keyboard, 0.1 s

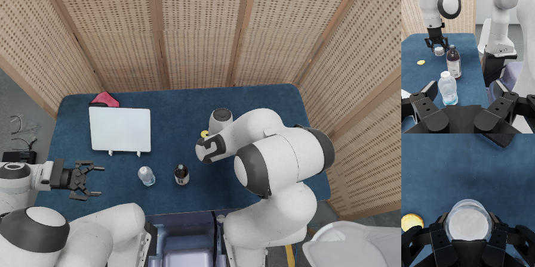R 96 1080 467, 0 100 -1, 6 -1 -100, 58. L -353 889 255, 91 42 6, 7 0 -100, 85. Camera 1149, 2 89 46, 100 -2 0

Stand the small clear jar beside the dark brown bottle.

R> s14 x40
